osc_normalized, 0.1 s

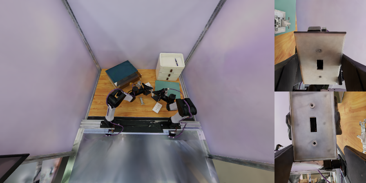R 281 -131 147, 60 80 -4, -6 0 -100, 85. L 334 -113 152, 48 -88 -2, 1 -2 100, 69. Camera -158 25 954, 50 1 -86, 2 -100 0

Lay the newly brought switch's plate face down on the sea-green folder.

[0.002, 0.000, 0.002, -0.004, 0.004, -0.005, -0.93, 0.000, 0.000, 0.000, 0.000, 0.000, 0.000, -0.31]
